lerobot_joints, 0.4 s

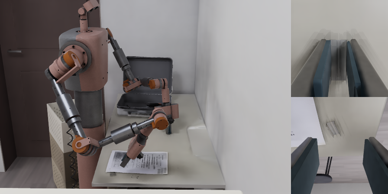R joints 129 -57 -105 -83 49 145 16, 283 -465 80, -53 0 -85, 1 -100 -1, 33. L joints -119 -103 149 -79 -18 91 -2, 468 5 14, 11 -19 -98, -87 -50 0, 11. Camera 518 -1776 879, -10 93 -34, 99 10 0
{"right_j1.pos": 128.5, "right_j2.pos": -57.1, "right_j3.pos": -105.5, "right_j4.pos": -83.3, "right_j5.pos": 48.6, "right_j6.pos": 145.0, "right_j7.pos": 15.6, "right_grip.pos": 42, "left_j1.pos": -119.0, "left_j2.pos": -103.0, "left_j3.pos": 148.6, "left_j4.pos": -78.5, "left_j5.pos": -18.1, "left_j6.pos": 91.4, "left_j7.pos": -2.0, "left_grip.pos": 14}

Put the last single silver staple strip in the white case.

{"right_j1.pos": 128.5, "right_j2.pos": -57.1, "right_j3.pos": -105.5, "right_j4.pos": -83.3, "right_j5.pos": 48.6, "right_j6.pos": 145.0, "right_j7.pos": 15.6, "right_grip.pos": 42, "left_j1.pos": -119.7, "left_j2.pos": -103.1, "left_j3.pos": 148.1, "left_j4.pos": -81.1, "left_j5.pos": -18.4, "left_j6.pos": 94.4, "left_j7.pos": -3.0, "left_grip.pos": 0}
